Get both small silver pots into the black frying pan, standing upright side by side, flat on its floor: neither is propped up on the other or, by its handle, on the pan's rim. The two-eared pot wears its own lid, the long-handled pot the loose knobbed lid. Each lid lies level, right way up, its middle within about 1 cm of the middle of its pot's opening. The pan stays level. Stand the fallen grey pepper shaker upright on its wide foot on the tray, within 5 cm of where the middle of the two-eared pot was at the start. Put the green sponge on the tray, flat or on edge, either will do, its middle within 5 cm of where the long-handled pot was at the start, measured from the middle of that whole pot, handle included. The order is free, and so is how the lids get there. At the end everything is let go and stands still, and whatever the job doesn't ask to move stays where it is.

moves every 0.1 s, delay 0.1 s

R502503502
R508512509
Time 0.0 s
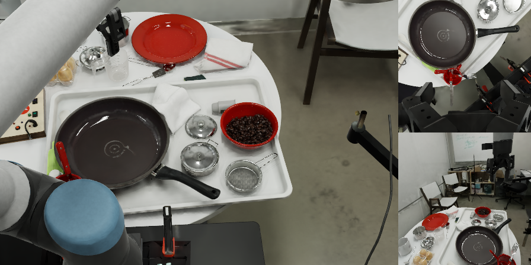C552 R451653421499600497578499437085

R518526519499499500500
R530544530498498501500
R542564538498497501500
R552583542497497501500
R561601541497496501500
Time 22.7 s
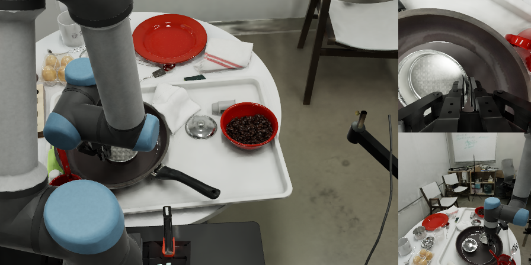C552 R439751427500600500418500443007

R497502499
R498502499
hold
hold
hold
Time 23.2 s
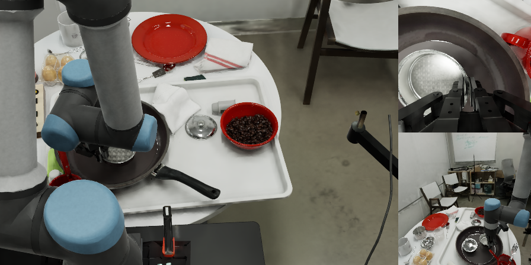C552 R438752427500600500418500443007

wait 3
R501505501
R501511500
R501517500
R501521501
R501523501
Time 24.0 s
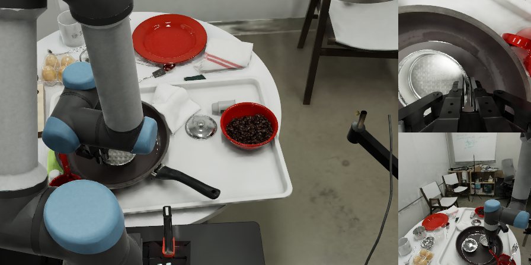C552 R437755427500600499418500443007

R501524501
R501521501
R501518501
R501516501
R501512501
